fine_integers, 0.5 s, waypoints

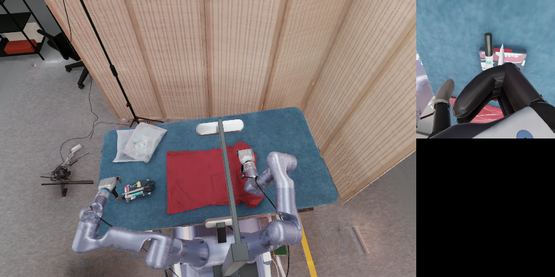R 445 -170 133, 1 27 -96, 100 0 1, 99, tips -12 73 144, -16 165 139, -22 84 85, -39 81 76, -54 84 60. L 369 514 112, -10 -42 -90, 98 14 -17, 98, tips 9 76 142, 17 165 139, 25 83 89, 39 87 72, 55 88 60. Camera -138 48 1376, 53 -4 -85, -11 -99 -2
44482,-16980,13276,-20822,-20792,-2932,9924,-1235,7283,14432,-1604,16499,13902,-2194,8367,8473,-3916,8112,7608,-5442,8382,6017,36880,51375,11234,18508,22068,-5822,9786,933,7621,14213,1711,16515,13941,2541,8344,8851,3884,8650,7201,5521,8768,6035

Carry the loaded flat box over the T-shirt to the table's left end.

44482,-16976,13277,-20807,-20799,-2928,10377,-1234,7294,14427,-1622,16412,13931,-2193,8367,8470,-3916,8112,7608,-5440,8384,6011,36476,51608,11486,18557,22107,-5835,10351,933,7620,14213,1724,16458,13958,2541,8344,8851,3881,8651,7196,5521,8769,6035
